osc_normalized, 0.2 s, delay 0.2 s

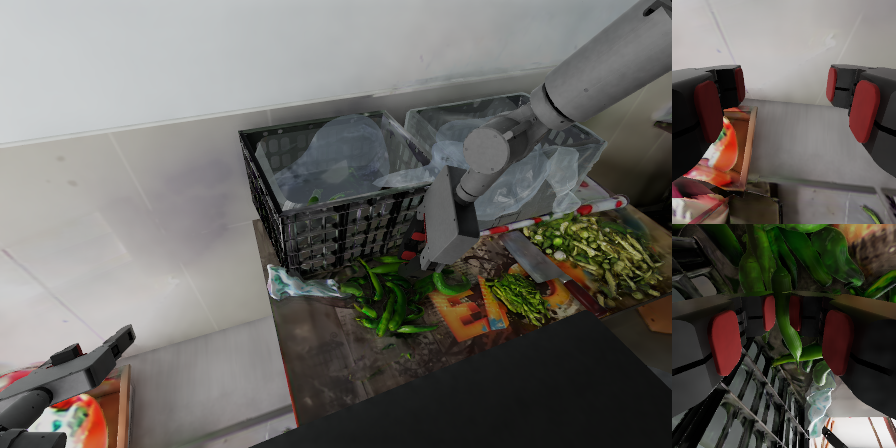R 553 -371 42, 24 12 -96, -89 42 -17, 29. L 704 437 -129, 74 4 -68, 4 -100 -2, 106. Base. Head -20 46. Camera 133 -20 710, 66 -24 -71, -34 -94 0

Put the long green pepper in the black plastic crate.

[0.002, 0.003, -0.017, 0.000, 0.000, 0.000, 0.24, 0.000, 0.000, 0.000, 0.000, 0.000, 0.000, -1.00, 0.000, 0.000, 0.000, 0.000, 0.000]
